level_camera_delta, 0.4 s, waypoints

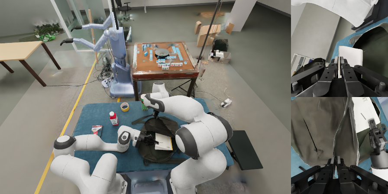R 63 914 551, -4 97 -24, -51 -22 -83, 4. L 60 1026 366, 94 18 -31, -28 91 -32, 4. Camera 1134, -2 76 65, 100 3 0

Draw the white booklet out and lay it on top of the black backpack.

R500500500500500500496 L454463470466498492496
